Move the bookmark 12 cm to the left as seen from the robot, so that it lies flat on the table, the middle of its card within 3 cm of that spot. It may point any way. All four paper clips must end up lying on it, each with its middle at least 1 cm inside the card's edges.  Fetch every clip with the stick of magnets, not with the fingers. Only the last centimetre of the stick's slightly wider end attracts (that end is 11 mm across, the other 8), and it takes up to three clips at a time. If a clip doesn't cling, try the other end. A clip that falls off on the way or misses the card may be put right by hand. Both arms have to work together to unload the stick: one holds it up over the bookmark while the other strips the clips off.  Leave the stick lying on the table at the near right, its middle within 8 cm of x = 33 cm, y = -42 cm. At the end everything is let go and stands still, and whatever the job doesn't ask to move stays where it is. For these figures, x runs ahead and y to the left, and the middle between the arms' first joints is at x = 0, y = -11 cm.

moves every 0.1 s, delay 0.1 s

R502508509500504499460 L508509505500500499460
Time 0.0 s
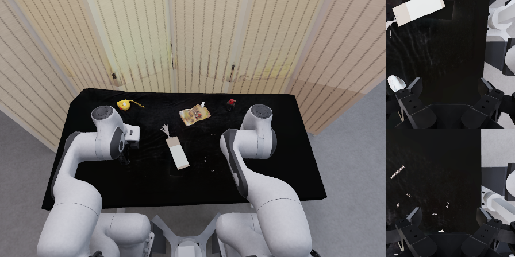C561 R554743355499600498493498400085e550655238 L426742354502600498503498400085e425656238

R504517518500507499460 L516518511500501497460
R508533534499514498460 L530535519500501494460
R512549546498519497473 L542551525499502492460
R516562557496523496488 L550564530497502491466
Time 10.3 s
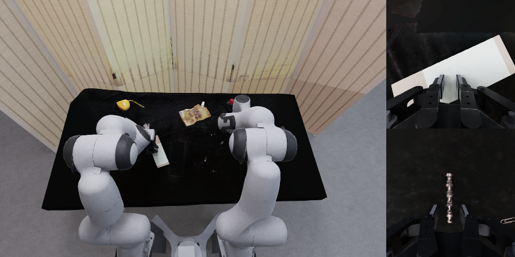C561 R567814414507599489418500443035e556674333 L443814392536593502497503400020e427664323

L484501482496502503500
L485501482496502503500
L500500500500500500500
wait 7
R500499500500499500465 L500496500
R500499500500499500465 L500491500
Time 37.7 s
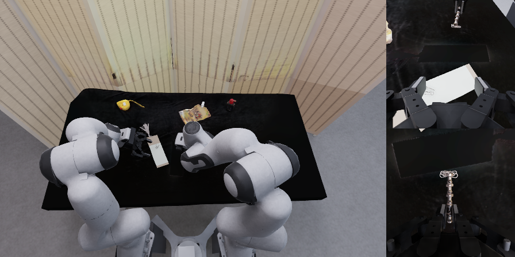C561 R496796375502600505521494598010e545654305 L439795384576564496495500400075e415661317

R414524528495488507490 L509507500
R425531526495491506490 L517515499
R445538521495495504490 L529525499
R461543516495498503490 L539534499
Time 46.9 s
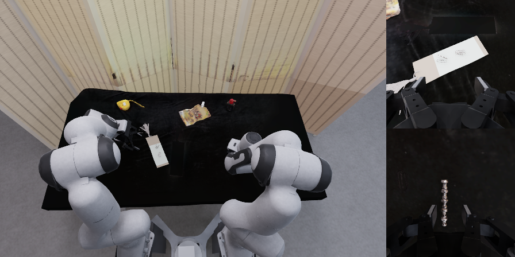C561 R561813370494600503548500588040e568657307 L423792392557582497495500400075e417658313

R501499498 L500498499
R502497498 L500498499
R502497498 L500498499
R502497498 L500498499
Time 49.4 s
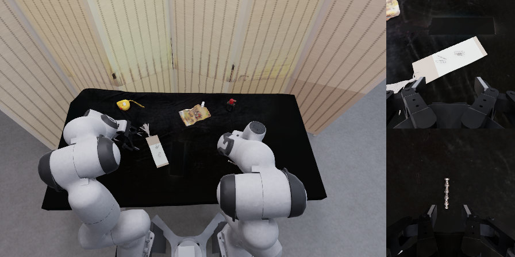C561 R561790369496600503548500588040e541649286 L423792391557582497495500400075e417658313

hold
hold
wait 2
L506505502500503502460
L511509504501506504460
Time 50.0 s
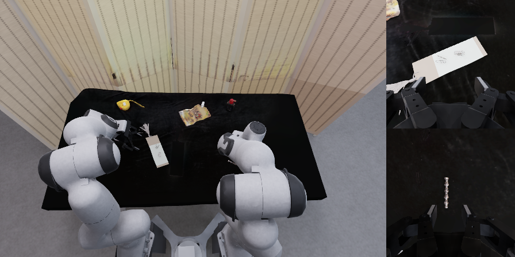C561 R561790369496600503548500588040e541649285 L423792391557582497495500400074e417658313

L521517507501512507460
L529525511502516511460
L535531515502519513465
L537537517503519513477
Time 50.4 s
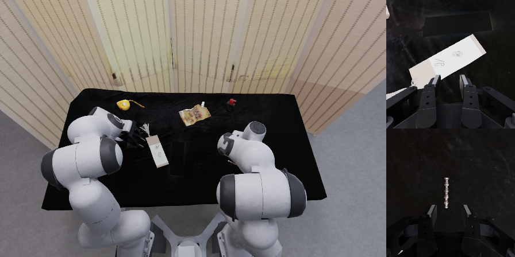C561 R561790369496600503548500588040e541649285 L428794392551586492483501402024e419658314

L535538519502518512491
L529536520502515511500
L522531520502511509500
L517526520502508507500
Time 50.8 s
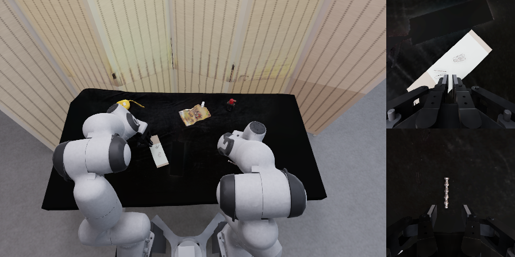C561 R561790369496600503548500588040e541649285 L438801393538591486463501407008e424661318

L514523518501507506500
L510518516501504505500
L509519514500501503500
L508520512
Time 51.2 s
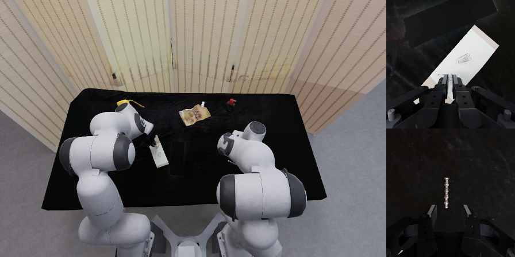C561 R561790369496600503548500588040e541649285 L441805395532593485455501411008e426663321

L506520511
L507521511
L508521511
L508519511
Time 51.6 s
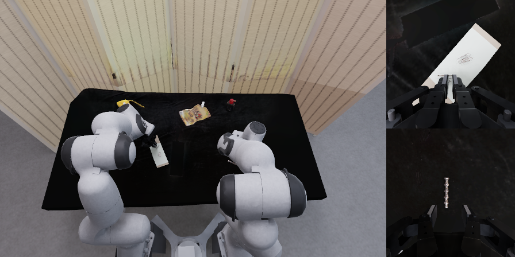C561 R561790369496600503548500588040e541649286 L442807395532594485455501411008e426664323

L508518510
L507517509
L507515509
L507514510
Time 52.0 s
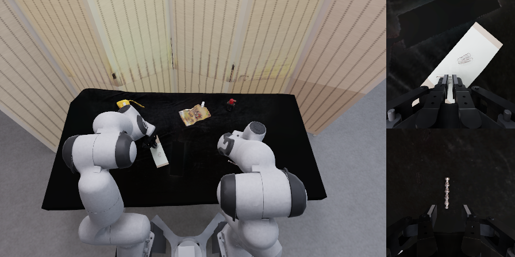C561 R561791369495600503548500588040e541649286 L442809394531594484455500411008e426664324

L507513510
L506512510
L506512510
L506512510
L506511509
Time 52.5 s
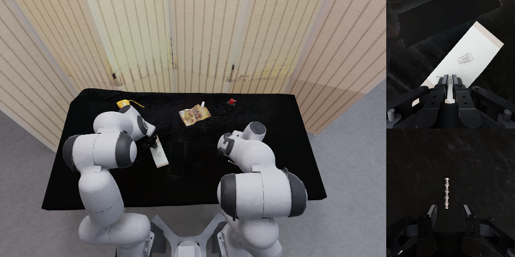C561 R561791369495600503548500588040e541649286 L442810395531594485455500411008e426665324

L506509508
L504505506
L502501503
L500498501
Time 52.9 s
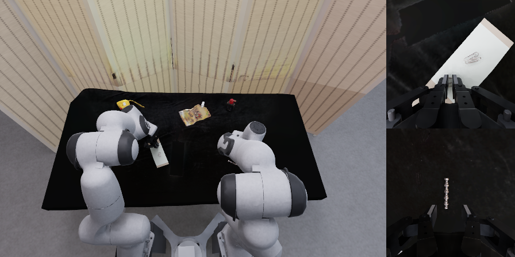C561 R561791369495600503548500588040e541649286 L444813397531594484456500410008e427667327

L500497499
L500497498
L500497498
L499497498
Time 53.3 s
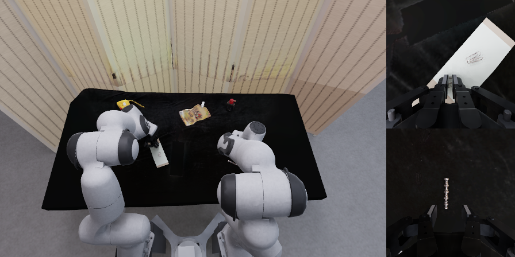C561 R561791369495600503548500588040e541649286 L444813397531594485456500410008e427668328

L499497498
L499497498
L499497498
L499497498
L499497498
L499497498
L499497498
L499497498
L499498498
L499498497
L499499497
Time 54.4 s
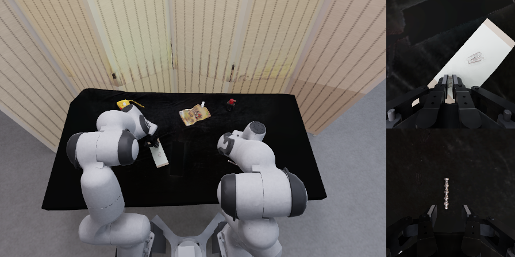C561 R561791369495600503548500588040e541649286 L444812398531594485457500410008e427667327

L499500496
L499500497
L500500498
hold
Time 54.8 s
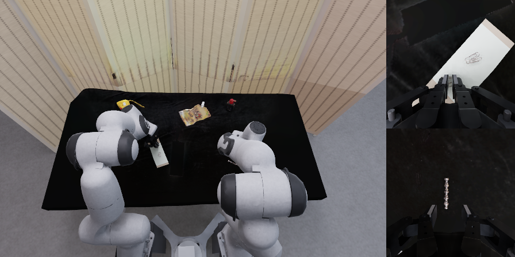C561 R561791369495600503548500588040e541649286 L444812397531594485457500410008e427667327

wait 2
L502500499
L504500498
L506500497
L509500496
L511500496
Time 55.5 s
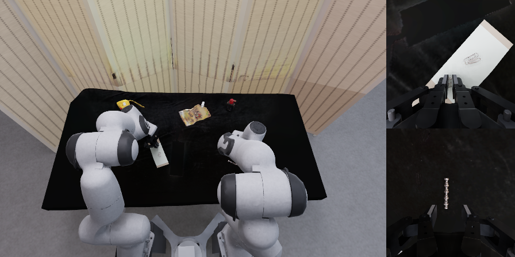C561 R561791369495600503548500588040e541649286 L444812396531594485457500410008e427667327

L513500496
L512500497
L510500497
L508500499
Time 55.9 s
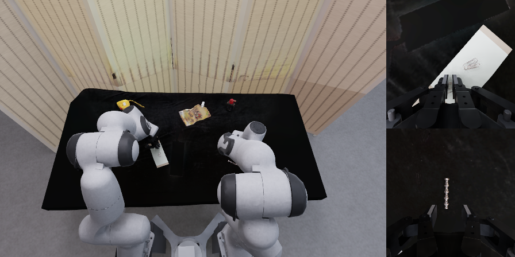C561 R561791369495600503548500588040e541649286 L446812395532593484456500410008e428666326

L506501500
L504489501501499501540
L504478501501499501540
L489467502499495498540
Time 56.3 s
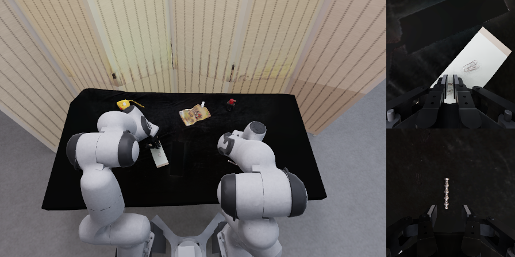C561 R561791369495600503548500588040e541649286 L447810395532593484456500410022e427665324

L475460503498492496538
L465465503497490495527
L463473503497489495515
L470483503497491496500
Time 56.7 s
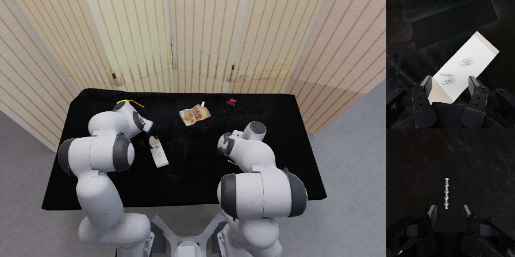C561 R561791369495600503548500588040e541649286 L440800396537592485461500408059e425662320

L479490503498494496500
L486494504498496497500
L493497505499497498500
L494497506499497498500
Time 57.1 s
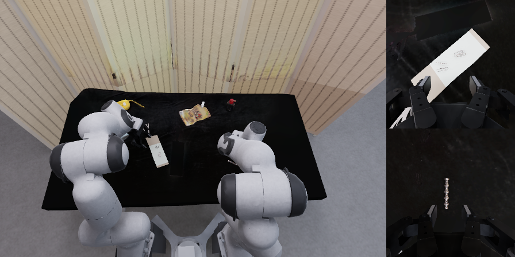C561 R561791369495600503548500588040e541649286 L433796395542590486468500405060e422660317

L494496508
L492496508499498498500
L491495508
L490495509500498498500
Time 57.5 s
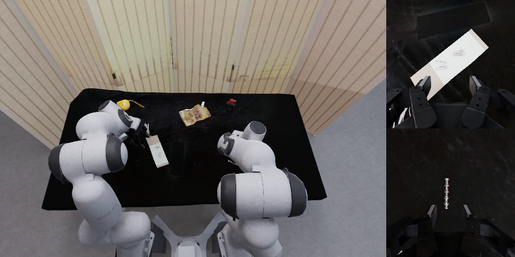C561 R561791369495600503548500588040e541649286 L431795395544589486470500405060e421660317

L491496509
L494497508
L497498507
L499499507
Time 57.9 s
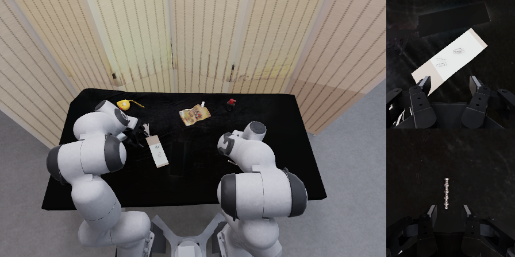C561 R561791369495600503548500588040e541649286 L429794395545588487471500404060e420660316

L499500507
L499500507
L499500507
L499501507
L499502505
L499503503
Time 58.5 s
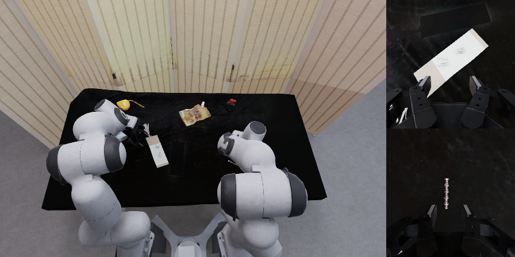C561 R561791369495600503548500588040e541649286 L429793396545588487471501404060e420659316

L499504502
L499505502
L500505502
L500505502
L500503501
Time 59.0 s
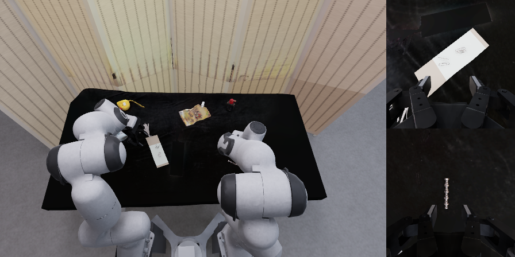C561 R561791369495600503548500588040e541649286 L428793396545588487471501404060e420660317

hold
hold
hold
hold
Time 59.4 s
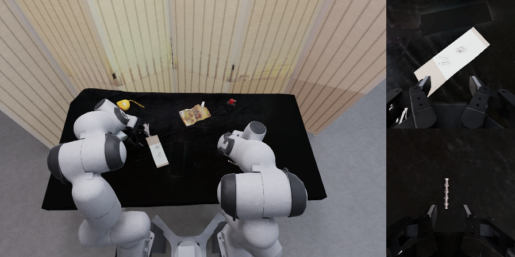C561 R561791369495600503548500588040e541649286 L428794397545588487471500404060e420660318

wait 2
L506503498500500503460
L512506497501502505460
L523513496503504510460
L531521494505507515465
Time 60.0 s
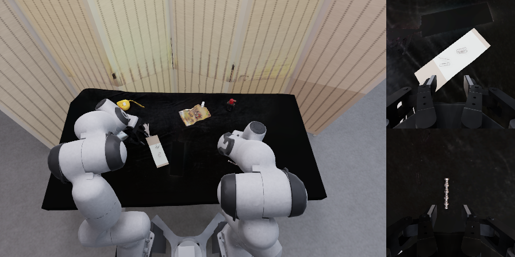C561 R561791369495600503548500588040e541649286 L430794397545588487472500404036e421660318

L537527490507509518480
L539529488508510519492
L526522489506508514500
L521519490506508513500
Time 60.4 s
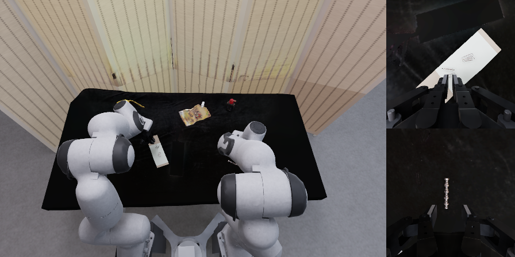C561 R561791369495600503548500588040e541649286 L442800397530595489465500406009e427661318

L515517492506507513500
L512515494506506512500
L513514494505506510500
L511513494505506509500
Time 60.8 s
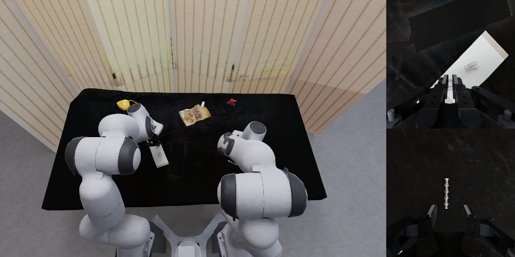C561 R561791369495600503548500588040e541649286 L449805395519598491460499409009e432661319

L505509495504504507500
L500511496504503505500
L496511497503502504500
L493512497503502504500
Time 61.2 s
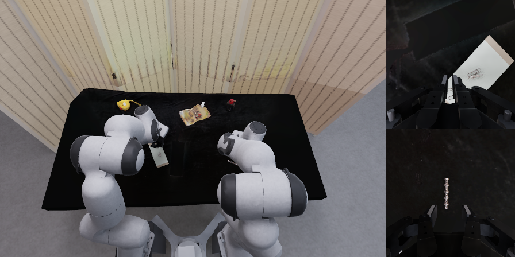C561 R561791369495600503548500588040e541649286 L452807395516598492458499409009e434662320

L494513497502502504500
L495513497502502503500
L496511498503503503500
L496510498503503503500
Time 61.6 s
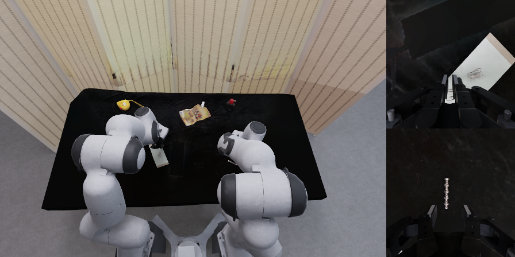C561 R561791369495600503548500588040e541649286 L451810395515598492458499409009e434663321

L497509498503503503500
L497506498503503502500
L498505498503503502500
L498503498502503502500
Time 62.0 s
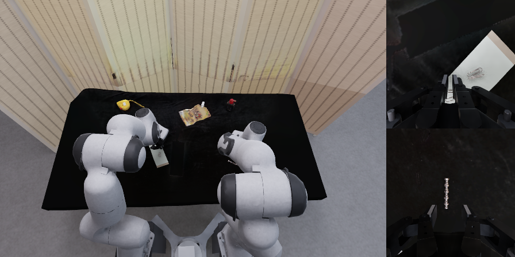C561 R561791369495600503548500588040e541649286 L451812395515599492458499409009e434664322

L499503498502503502500
L499502498502503502500
L499502498502503502500
L498502498502503502500
L499502497502502502500
L499501498
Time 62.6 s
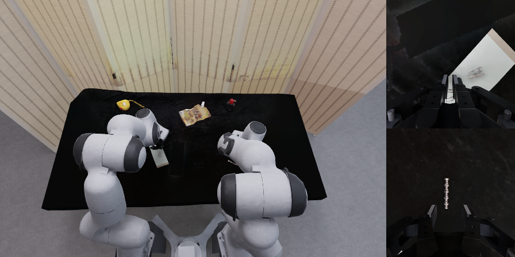C561 R561791369495600503548500588040e541649286 L451812395513599493457499410009e434664323

hold
hold
hold
hold
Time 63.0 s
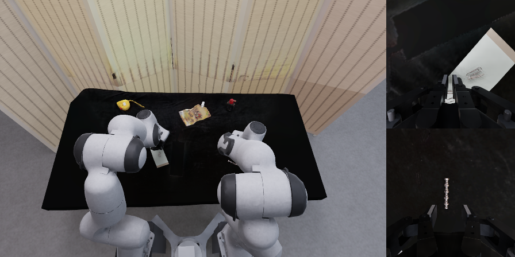C561 R561791369495600503548500588040e541649286 L450813394512599494456500410009e435664323

hold
hold
hold
hold
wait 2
